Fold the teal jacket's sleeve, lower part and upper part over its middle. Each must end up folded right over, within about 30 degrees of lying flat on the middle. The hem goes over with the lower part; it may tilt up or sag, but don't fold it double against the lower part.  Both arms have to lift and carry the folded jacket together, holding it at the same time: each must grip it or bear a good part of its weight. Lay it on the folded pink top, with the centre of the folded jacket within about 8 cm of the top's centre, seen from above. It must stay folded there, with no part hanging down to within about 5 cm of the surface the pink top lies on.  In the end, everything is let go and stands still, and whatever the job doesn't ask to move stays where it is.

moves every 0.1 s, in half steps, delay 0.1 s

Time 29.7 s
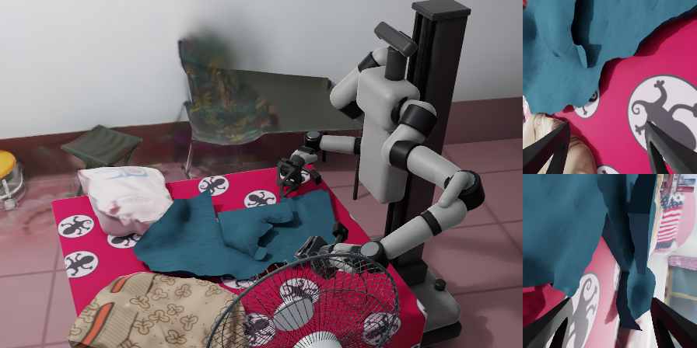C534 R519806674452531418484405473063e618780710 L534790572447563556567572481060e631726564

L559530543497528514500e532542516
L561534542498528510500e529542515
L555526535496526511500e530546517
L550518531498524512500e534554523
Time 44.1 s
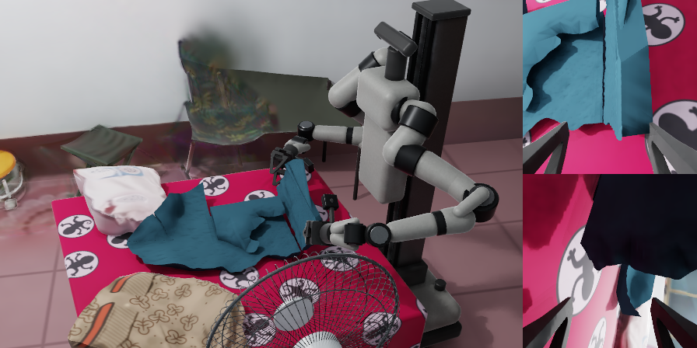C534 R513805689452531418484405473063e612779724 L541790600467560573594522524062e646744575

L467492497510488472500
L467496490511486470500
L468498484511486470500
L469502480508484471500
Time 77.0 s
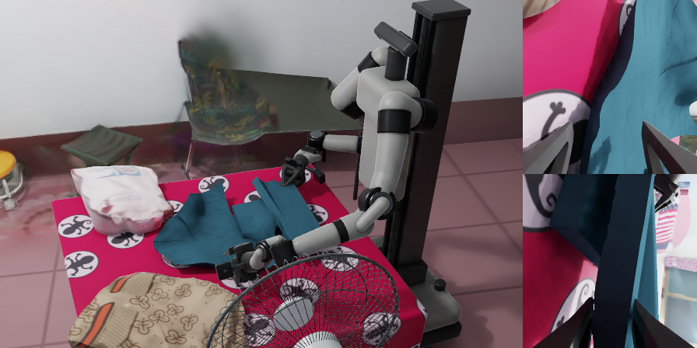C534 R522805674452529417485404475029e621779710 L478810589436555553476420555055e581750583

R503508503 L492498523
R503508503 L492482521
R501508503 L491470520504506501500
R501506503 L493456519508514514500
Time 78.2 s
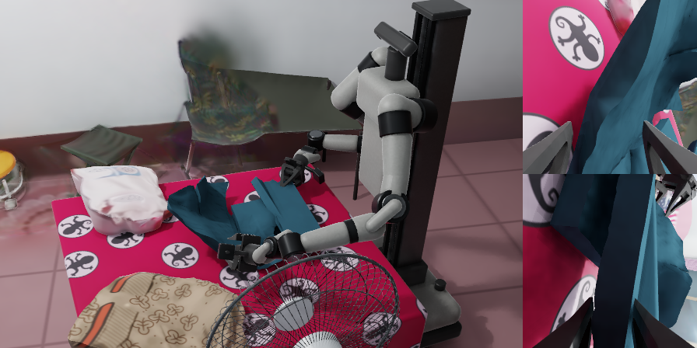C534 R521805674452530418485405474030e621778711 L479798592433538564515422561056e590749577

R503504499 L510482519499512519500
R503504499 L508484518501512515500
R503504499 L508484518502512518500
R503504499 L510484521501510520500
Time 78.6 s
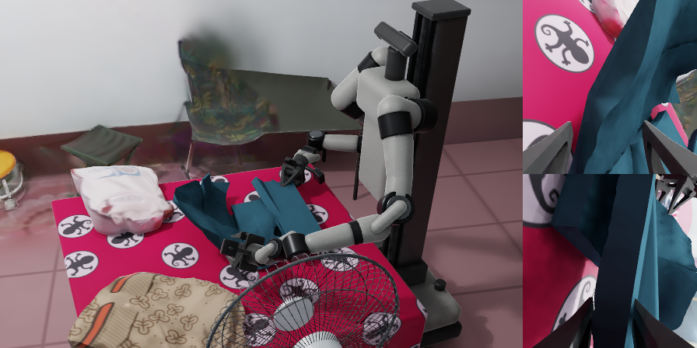C534 R521805674452530418485405474030e621778711 L481797593433532567528427563056e593749576

R503504499 L508488520502508511500
R503504499 L502490518505506504500
L500490517506506502500
L502494518506504502500
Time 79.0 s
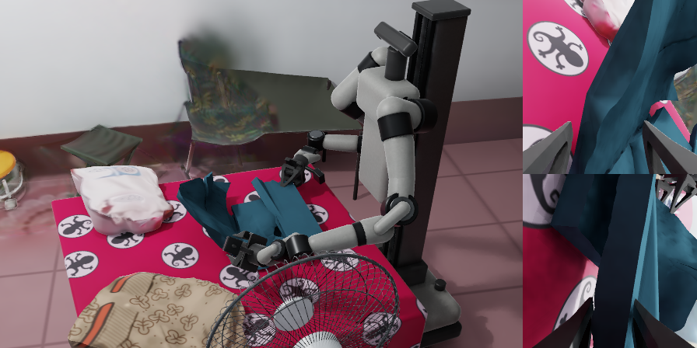C534 R521806674452530418485405474030e621778711 L482796593433529568533430563056e595750576

L500494517504504501500
L500492517504504501500
L499492515
L499494515
L502496513
L502496513
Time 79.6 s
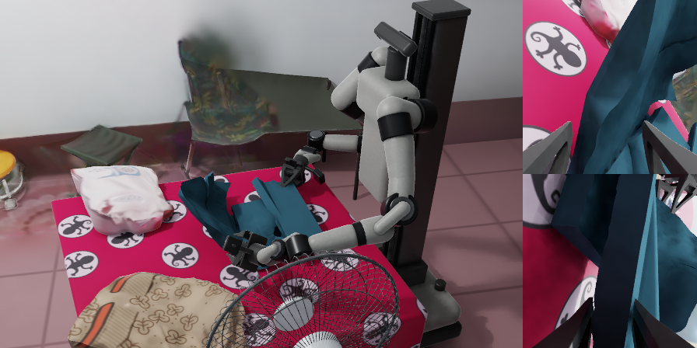C534 R521806674452530418484405474030e621778711 L482795594433529569534430562056e595750576

L500496513
L500496511
L500496511
L500498511
L500498511
L500498511
L500498511
L500498511
L501498509
L499498508
L499498508
L499498508
L501498509
L499498508
L499498508
L499498508
L499498508
L501500509
L503496510500504506500
L506490513499506515500
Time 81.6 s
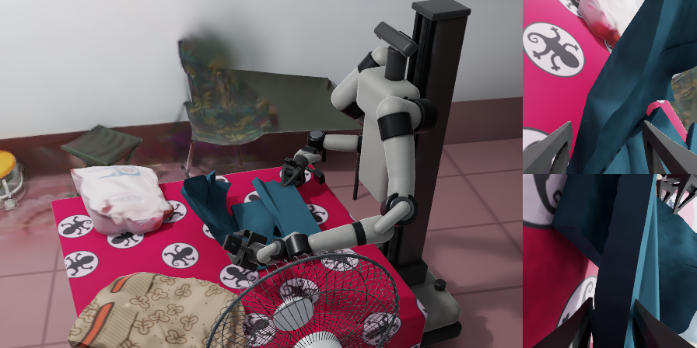C534 R522806675452531418484405474030e621778711 L482795594434528569535430562056e595750576

L514486514489510524500
R503498497 L519486513480512527500
R503498497 L522484515475514527500
R503498497 L523484513475514527500
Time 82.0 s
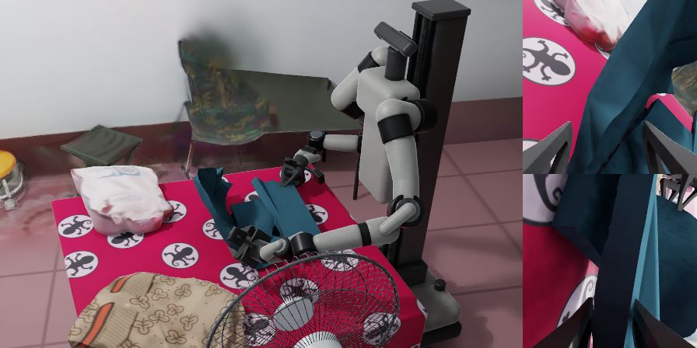C534 R521806675451531418484405474030e621778711 L484792596434525571549443566056e600751575

R503498497 L523486513476514530500
R504498495 L524488511476514530500
R504498495 L526494510475514527500
R503498497 L529506491471508526500
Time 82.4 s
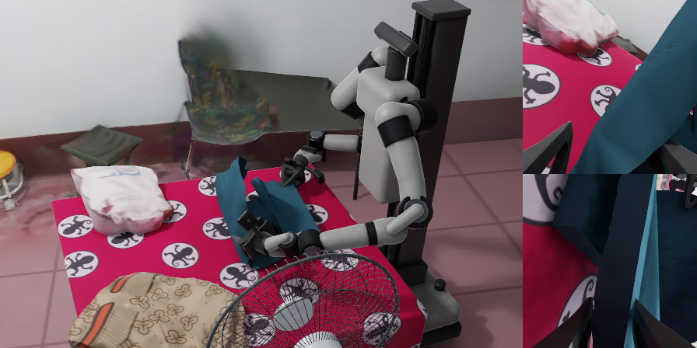C534 R521806675452531418484405474030e621778711 L488787602438521576568465565056e605751574

R494498498 L520510480470504525500
R487498502 L512508485470506525500
R479498505 L505504487471506528500
R476498508 L505504487472506530500
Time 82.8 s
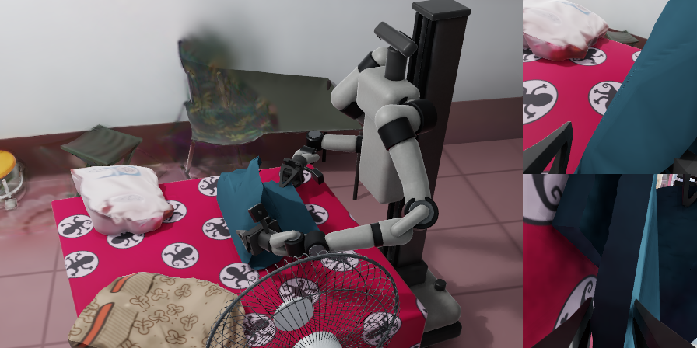C534 R520806674453531417484405473030e619779712 L492787604440522577577491563056e608751574

R473498509 L506510489473504528500
R471498511 L508514490473504528500
R470498512 L503512486473504528500
R467498516499506502490 L498510482474504529500
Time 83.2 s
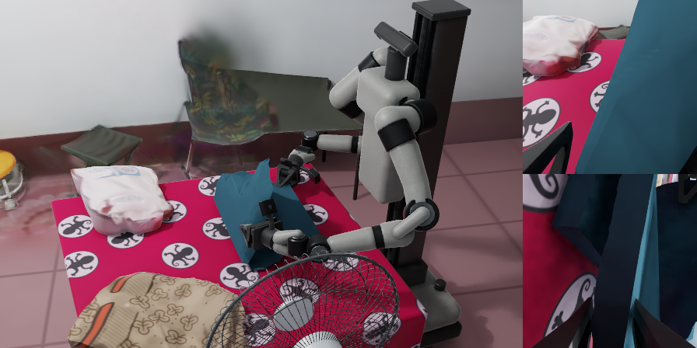C534 R518806674455531416485405473030e616780713 L494789608442523578582517555056e609754575

R466498517499508502490 L494502483474504531500
R463498519499508502490 L493502485474506531500
R463498519497508501490 L492502486474506529500
R462498518498508499490 L490504486473506528500
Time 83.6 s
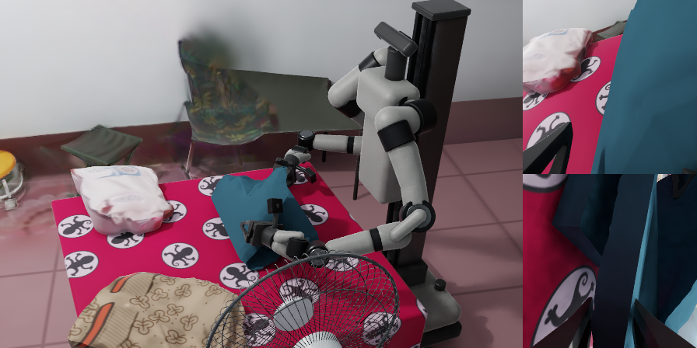C534 R514806675456531416486405473030e612781714 L495790610444524579580542543056e608757577

R463498519500508500490e481502517 L492498486471504528500
R463498520499508502490e482502519 L492492486469500527500
R463500520499508502490 L497492490467496526500e518508502
R462500518498510499490 L501492496467494526500e529510502
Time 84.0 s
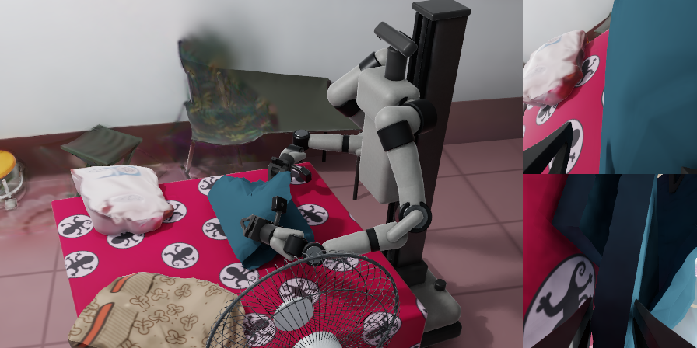C534 R510806676456531416486405472030e608782717 L494790612444530577572563528056e607758579

R462498518498510499490 L507498498465492519500
R462498518498510499490 L510502497463492514500
R461500520499508502490 L513498494464484517500
R461500520499510502490 L515498499468478518500
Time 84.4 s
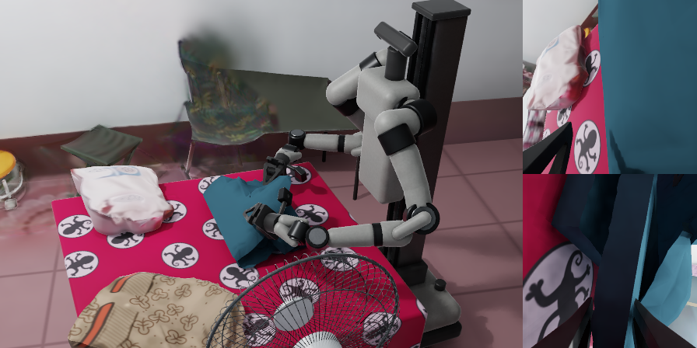C534 R506806677456531416485405473030e605782718 L495788616437539568562577513056e613760579

R463498520500510500490 L524506509474474518500
R463498520498508499490e480498518 L528512510479470518500
R462500518498508499490e480498520 L531508515481468517500
R464500517499508502490 L530504522482468515500
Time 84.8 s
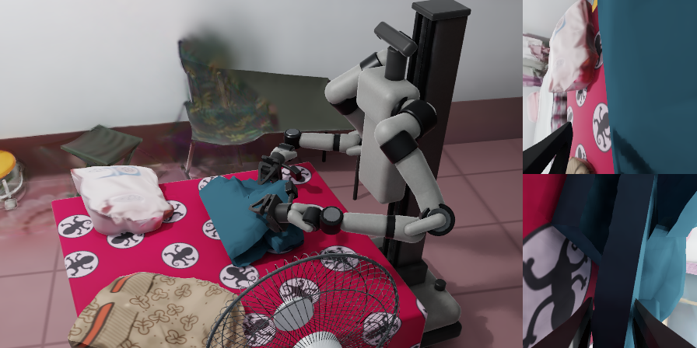C534 R502806678456531416485405473030e601783720 L499788620421540547550586509056e624763583

R467500516497508501490 L530502524483468513500
R467500516498508499490 L531504533485468512500
R473498509498506499490 L518496526493482508500
R483500506498506499490 L517496517495486507500
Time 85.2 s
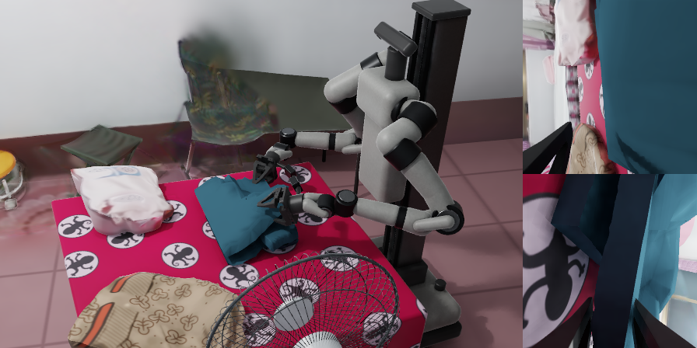C534 R498806680455531416486405473030e597783722 L505788627411539524542590509056e634769592

R487500506498506499490 L517498495488482509500
R489500507498506499490 L522502510491484507500
R489500507498506499490 L518506502487488506500
R489500507498506499490 L508498495489490507500
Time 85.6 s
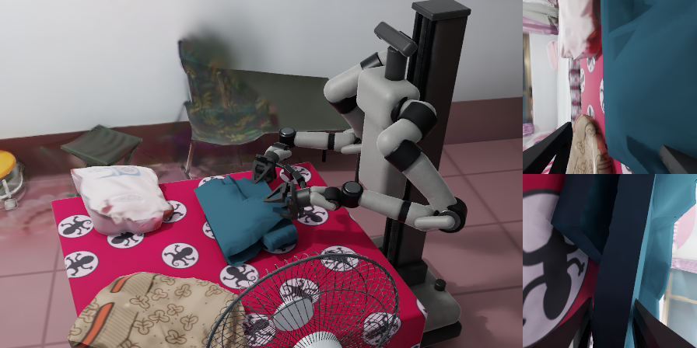C534 R497806680455531416485405472030e597783722 L509788630408537513539591512056e637769595

R489500507498506499490 L508498495491492507500
R489500507498506499490 L510500497491492507500e500494494
R489500507498506499490e503498510 L511502498492492505500e499494496
R489500507498506499490e503498510 L511504498490492505500
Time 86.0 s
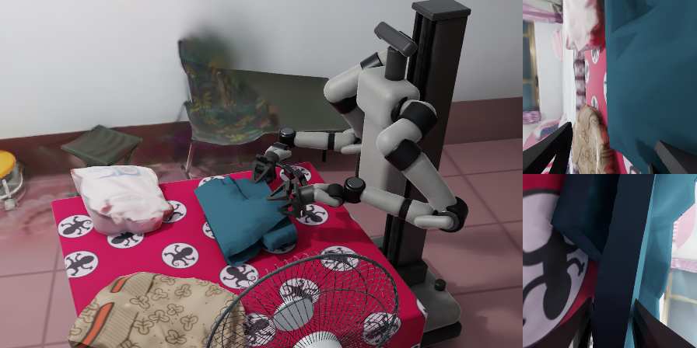C534 R497806680455531416485405473030e597783723 L511788631407535506536593513056e637769595

R493500508 L507504494490494505500
R493500508 L505508498493498502500
R493500508 L501504492495500502500e494492487
R493500506 L499502491495500502500e495492485
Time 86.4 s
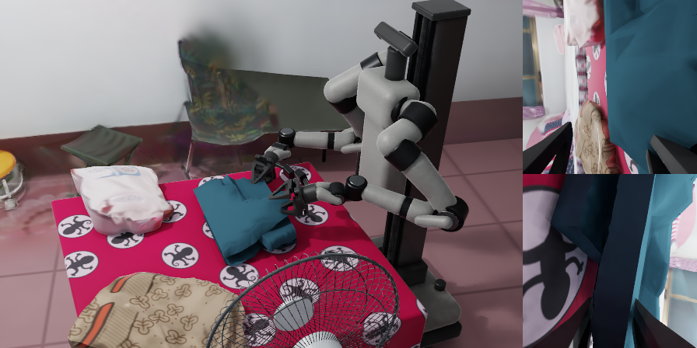C534 R497806680455531417485405473030e596782724 L512788632406534503534593511056e637769596

R493500506 L499502491492500504500
R495500507 L501506492493500502500
R495500507 L500504494
R493500506 L499500496
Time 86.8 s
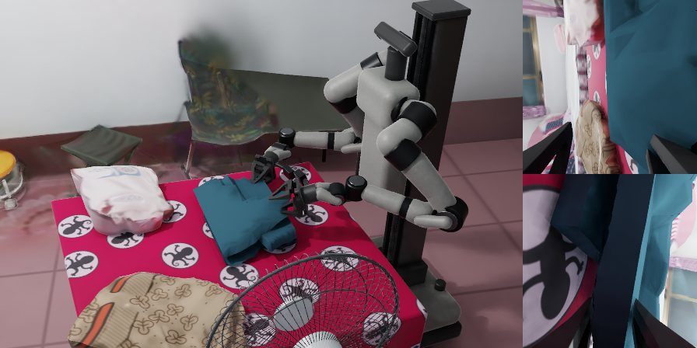C534 R496806680454531417485405473030e597782724 L512788631406534502534593510056e637769595

R495500507
R495500507
R495500507
R496500505
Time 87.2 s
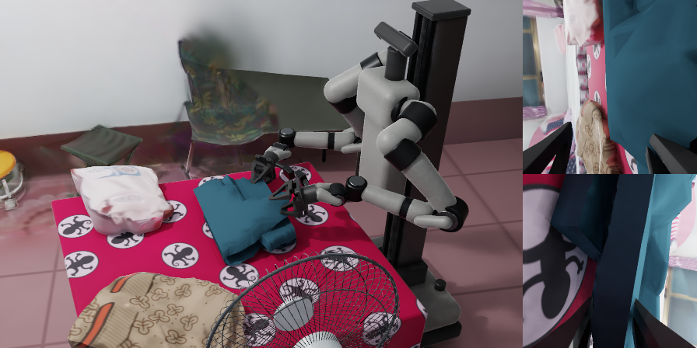C534 R496806680454531417485405473030e597782724 L512788631406534502534594509056e636768595

R496498505
R496498505
R496498505 L503506499499500502475
R496498505 L504512499499500502475
R496498505 L507518505499500502488
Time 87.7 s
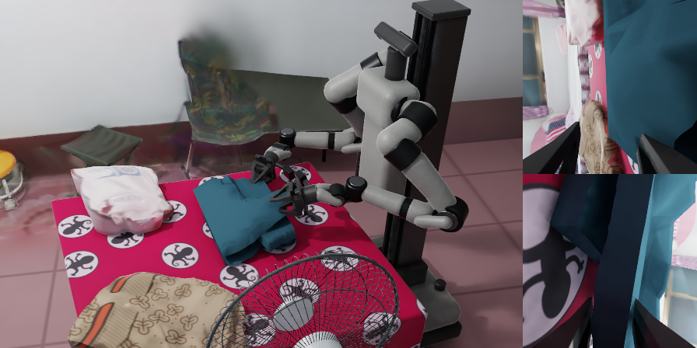C534 R496806680454531417485405473030e597782724 L512788631406533502533594509036e636768594

R496498505 L505518504
R497498503 L505512504e489490483
L501502503502500501470e487490483
L499498502502502501470
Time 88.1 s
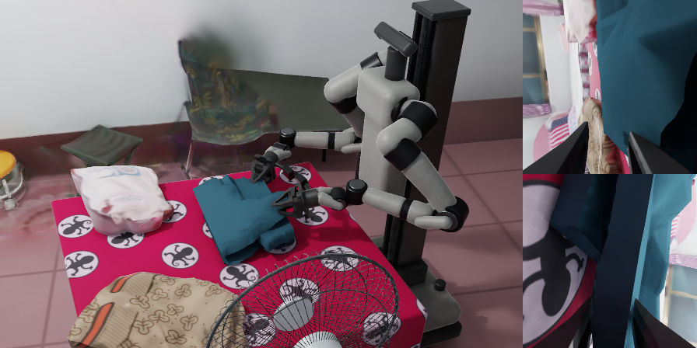C534 R496806680453531417484405473030e597782724 L513791631405532501532595508026e636768594

L499502502502502501478
L501502504502502501481
L501502504501502498482
L501502504501502498482
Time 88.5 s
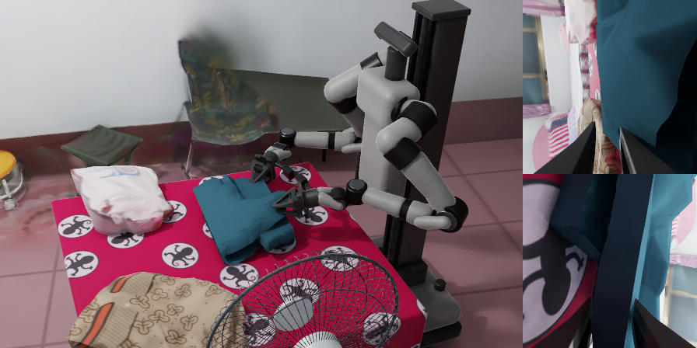C534 R496806681453531417484405474030e597782724 L513791631405531501531595509019e635767593

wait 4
R498494499495500502490 L499496502
R496490499492500505490 L497492503
R494480500489500507490 L493484502
R487470500488498509490 L490478498
R485458501486498510490 L485466499e475492482
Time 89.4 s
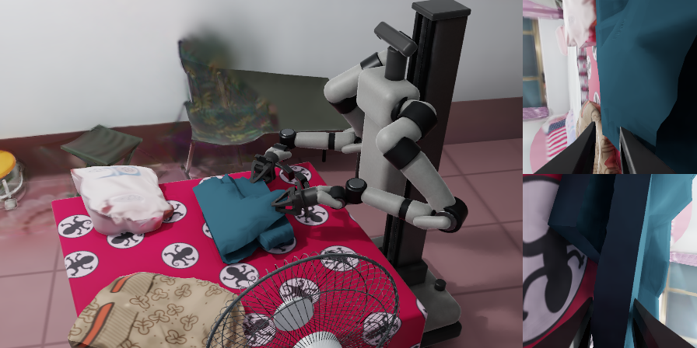C534 R496806682452528417485404477030e597782724 L512790632406533503533594509018e634767592

R481446499485498512490 L483458500e467490479
R477434498483498511473 L477446498497498508490
R475426497483498513475 L477440500498498506490
R472422500486496514476 L470430500497496508490
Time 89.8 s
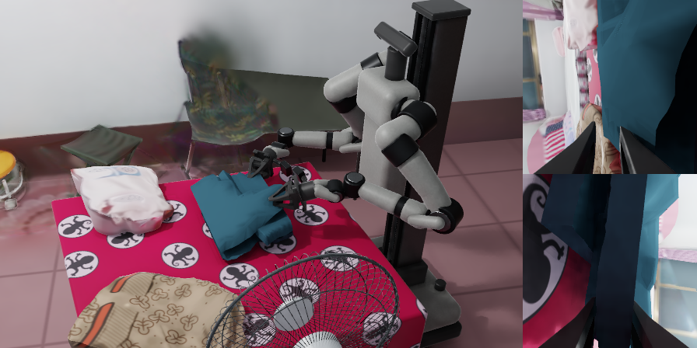C534 R493801683450520416487402484025e595782724 L510785633406535503535593509018e630765589

R471416502486496514477e473492526 L470426500499496508490
R471412502484496513478e473492526 L470424500499496508490e446486478
R472414500485498512490 L468422499497496508490
R470412500484498513490 L467422498497496508490
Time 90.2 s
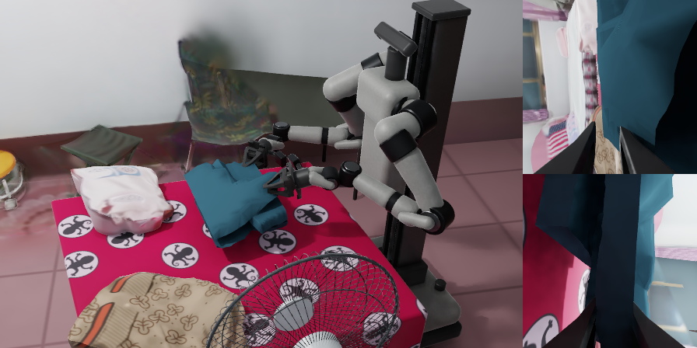C534 R488791685450513415491401490022e591781728 L506774635406535503535593509018e622764587

R470410502484498515490 L468426501500496506490e442484485
R467410503487496512490 L464426500500496506490
R465414502490496509490 L461432503498498506490
R458420504495496509490 L456440505498498506490
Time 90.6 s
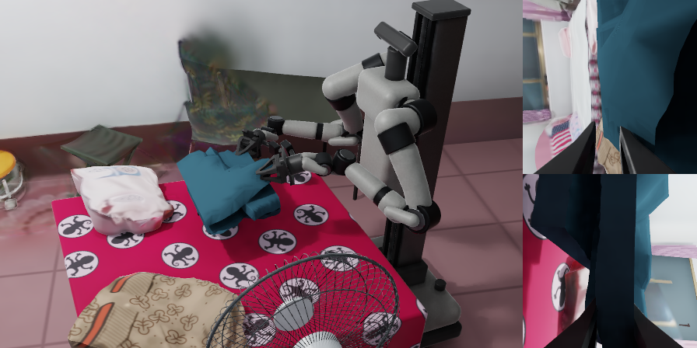C534 R482780687449508414494400495021e586780731 L500763637406535503535593509018e612762585

R456426503495498509490 L452442504500498506490
R457436501495500509490 L446452502500500506490e442488500
R458442499493504506490 L441458500500504506490e446484497
R456452497493506506490 L437466496501506504490
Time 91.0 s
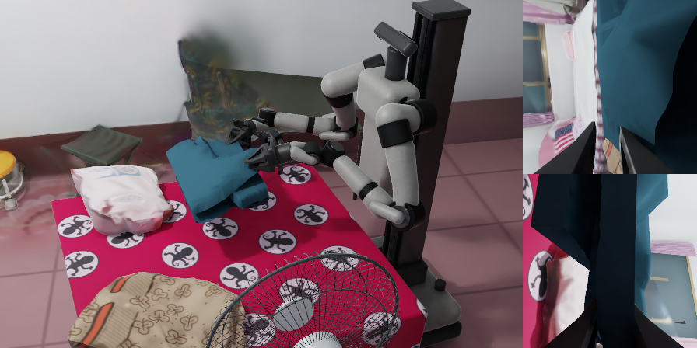C534 R474772689448507415495400495021e578777734 L491755639406534505535593508018e602761586

R456454497493506508490 L436470496501506504490
R455462496493504508490 L435478498500506506490
R455466496493504506490 L435482498500506506490
R455466494493506508490 L435482498500506506490
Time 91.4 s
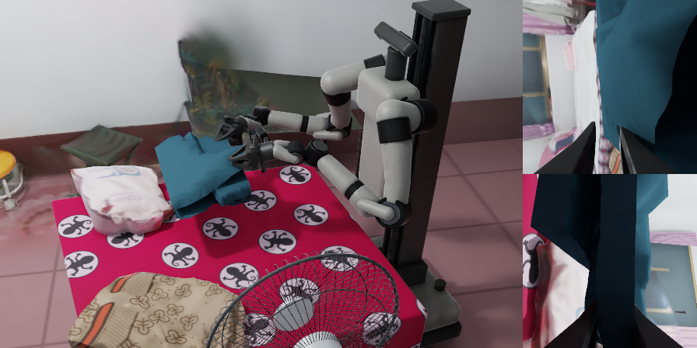C534 R465770690443508418494400495021e573776734 L478754640407535511535593506019e593760587

R455466494493506508490 L433478497500506506490
R454468492495506509490 L434480495500506506490
R454466492495506509490 L434480495500506506490
R451464493493506508490 L433478497500506506490
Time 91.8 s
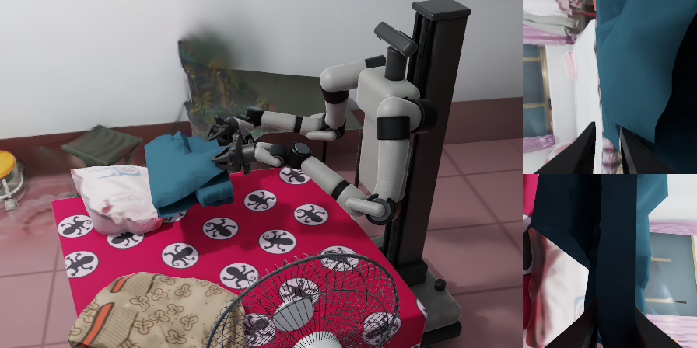C534 R456770692437508422494400495020e567775732 L466754640408535517536593504019e586759590

R451466493493504508490 L433480497500506506490
R452466491493504508490 L433478497500506506490
R454464492493506508490 L432476499500506506490
R454464492494506511490 L430476498500506506490
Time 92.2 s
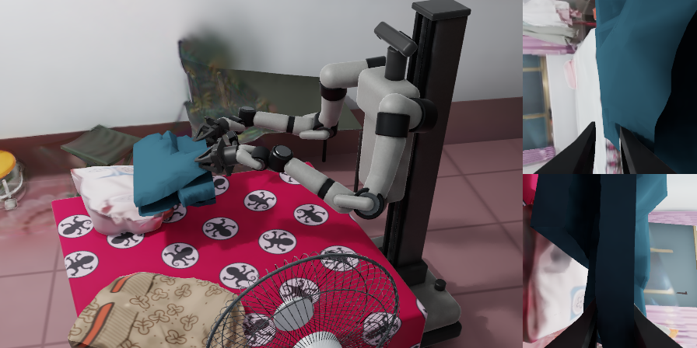C534 R446771692433508426493400495020e560773729 L453755640409535522536593501019e578756594

R452464491494506511490 L430476498502506507490
R453464489495506509490 L431476496502506507490
R454462487493504508490 L431474496500506506490
R455462488493504508490 L437472498500506506490
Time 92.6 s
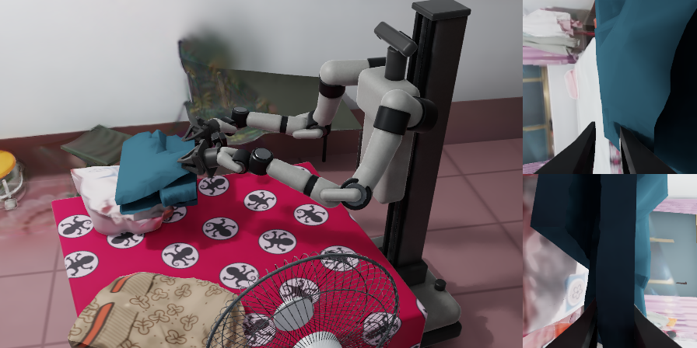C534 R437771693428508431493400495020e554771727 L441756640411535528536593499019e568751598

R462462488495504509490 L446470497500504506490
R470462489495502509490 L455472496500502506490
R483464489495500509490 L471474498500500506490
R485466488495500509490 L475476497500500506490
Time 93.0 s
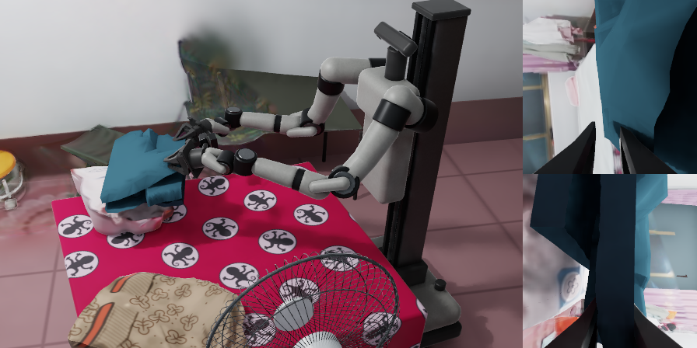C534 R430771693426508434493400495020e549768725 L432755640412535532536593498019e561745603

R486468486493500508490 L474478497500500506490
R483468488493500508490 L472478494500500506490
R485464488493498508490 L475474497499500508490
R490464488493498508490 L480472497499498508490
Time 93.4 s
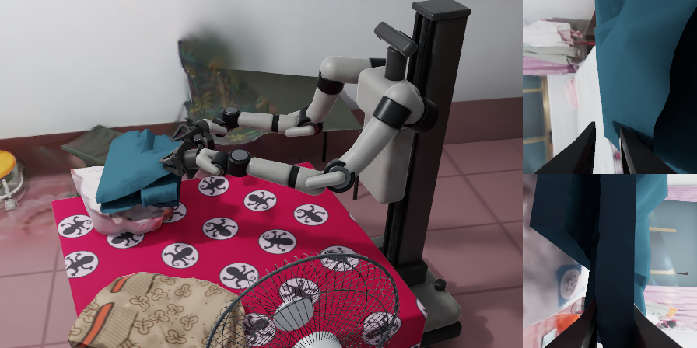C534 R427771693424509435493400495020e547767725 L428756640412535534536593498019e558742605

R491464488495498509490 L480472497500498506490
R490468488495498509490 L479476494500498506490
R488468487493498508490 L479476494498500506490
R492466486493498508490 L484474496499498508490
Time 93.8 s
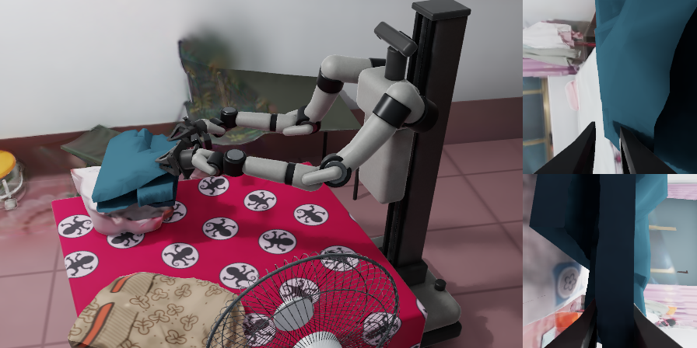C534 R425771693424508436493400495021e545765724 L425756640413535535536593497019e555739608

R498466487495498509490 L489472496499498508490
R500466487495498509490 L491476495500498506490
R500468487495498509490 L493478495500498506490
R500470487493496506490 L493478495498496506490
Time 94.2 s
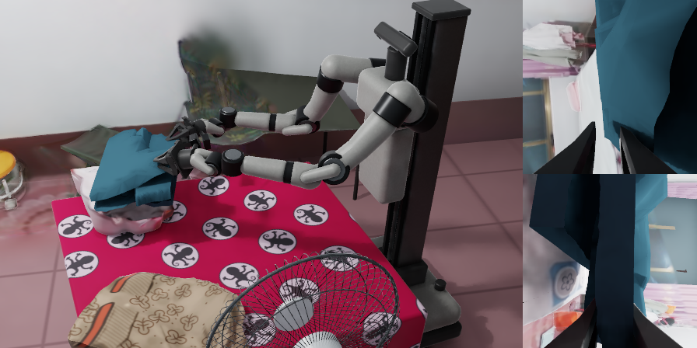C534 R424771693423508436494400495021e544765724 L424755640413534535535594497019e554738608

R500470489493496506490 L493480495498496506490
R502474490495496507490 L494484498
R502482490496498505490 L497490497
R503488491 L497494497
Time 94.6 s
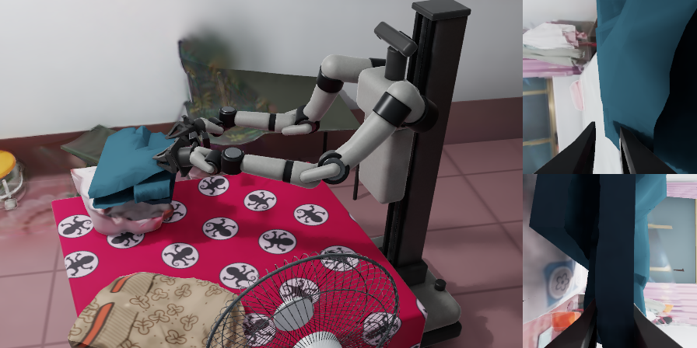C534 R424769693423506436495400496021e544765724 L424753640412532534533594497019e554738609

R503490491
R502496494
R501498496
hold
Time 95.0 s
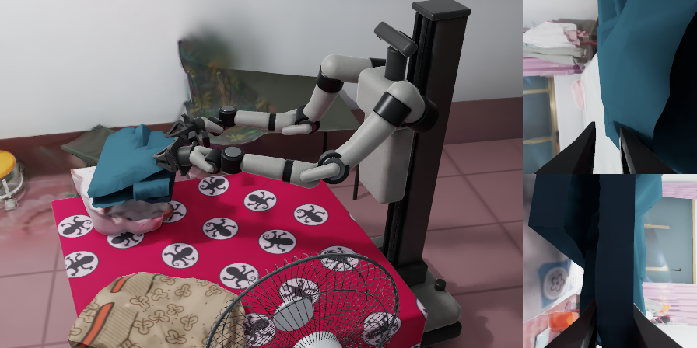C534 R424767693423505436496400497021e544765724 L424752640411532534533594497019e554738609

hold
R501516498 L501518498
R501532498 L501534498
R500544500 L501544498
R500544500 L502546501
R499538502 L502540501
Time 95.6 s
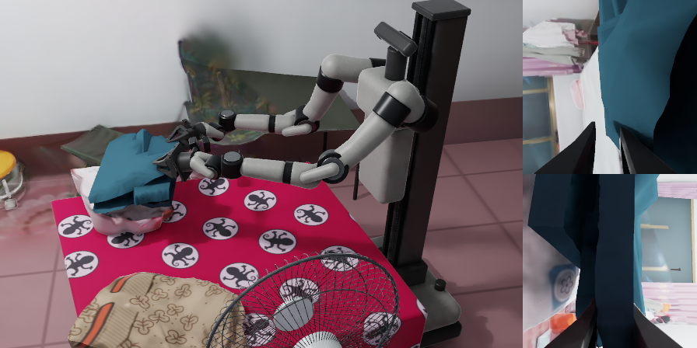C534 R424773692423503436497400498021e544764724 L424758640411532533533594496019e554738610

R499536504 L500536500
R497530503 L500532500
R499524504 L502534501
R499514502 L504528501501502496531
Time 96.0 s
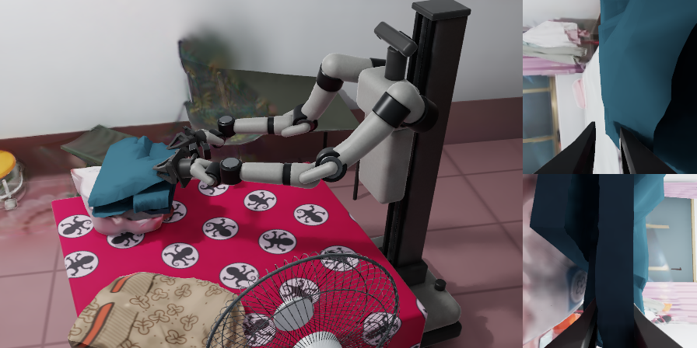C534 R424779692423503436497400499021e542763723 L423762640410529533530595497019e553738612

R499510502 L506522502500502494532
R501510503 L506516502500500494526
R501510503 L505508508501502496506
R501510503 L519512501
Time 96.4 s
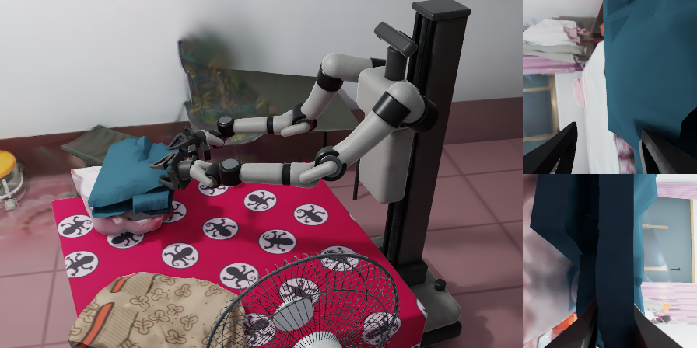C534 R424779692423502436498400499021e542763723 L423763638410530533531595496048e552737612

R501510503 L534514495502502494500
R500508500 L555518484503500492500
R500508500 L571526475503500492500
R494506498501502498490 L577526469503502492500
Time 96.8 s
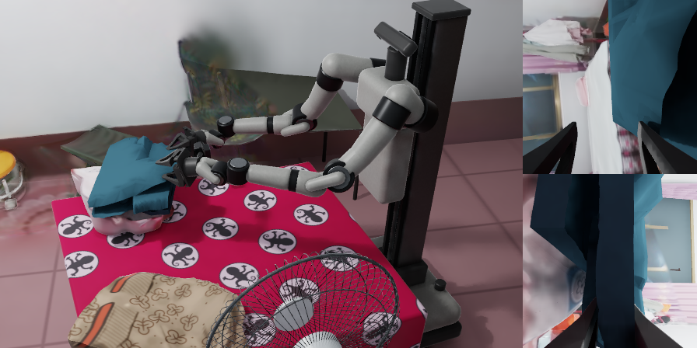C534 R424779692423502436498400499021e541763723 L429758637410528533529596496048e559744604

R491508495501506498490e499506480 L576526468501502492500
R486506491501510498490e501510473 L569522474501502492500
R484510486501512498490 L561520484501502492500e554530469
R486510491501510498490 L551522489503502491500e544526478
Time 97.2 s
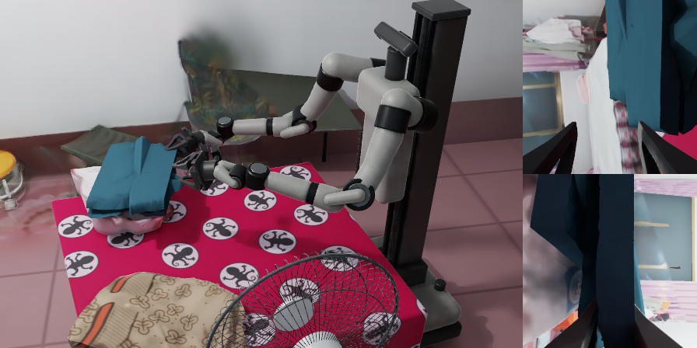C534 R422779691421503438498400498021e541763721 L442757630410528532529596496048e571750593

R492508497501508498490 L532526499503502491500
R488508498501510498490 L522520491503500492500
R485508495499512497490 L525514496502502494500
R484508492499512497490 L527512497504502495500
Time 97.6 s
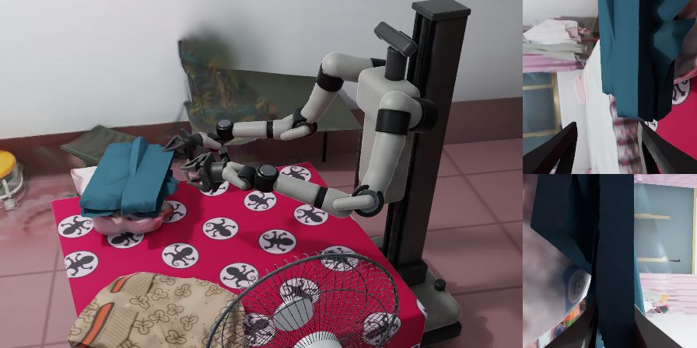C534 R420779690418502443498400498020e541764718 L447757629410529533530595495048e577753590

R486506493501510498490 L518522498503502492500
R486506493501510496490 L512524502503502492500
R486508493501510496490 L508520507505502493500
R488508493501510498490 L508520507505502493500
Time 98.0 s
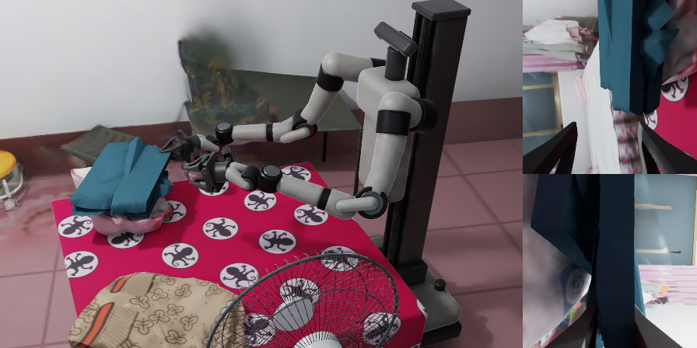C534 R418779688415503448498400498020e541765715 L449757627410529533530595495048e579753589

R489508496501508498490 L508518507505502493500
R489508496499510497490 L508518507503502492500
R492508497499508497490 L506514507
R496508499 L502508505
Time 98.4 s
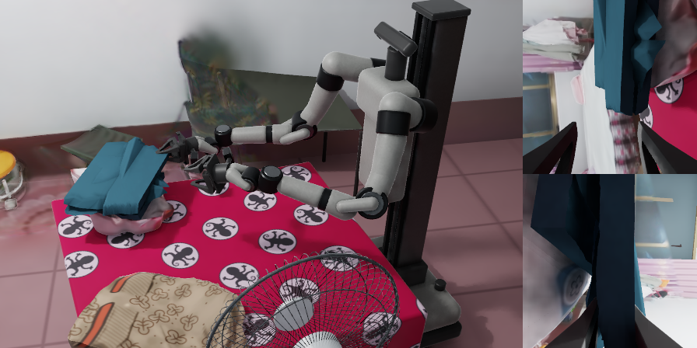C534 R416779687412502452498400498020e541765713 L450759627411531533532595496048e579754589

R499508502 L503506503
R499508502 L501504503
R499508502
R499506502
